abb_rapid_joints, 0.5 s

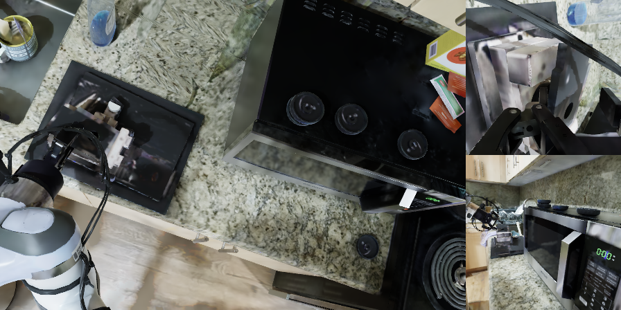R joints 30 27 5 -104 -80 133 -145, 680 307 132, 75 -34 -57, 46 -34 82, 57. Camera 452 208 1006, 21 -25 -95, -5 -97 24
MoveAbsJ [30.4,26.6,4.6,-103.6,-80.3,132.6,-145.3], vmax, fine, tool0;
g_MoveTo 57.4;

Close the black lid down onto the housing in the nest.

MoveAbsJ [31.5,28.8,4.7,-102.1,-80.2,129.7,-150.3], vmax, fine, tool0;
g_MoveTo 56.8;
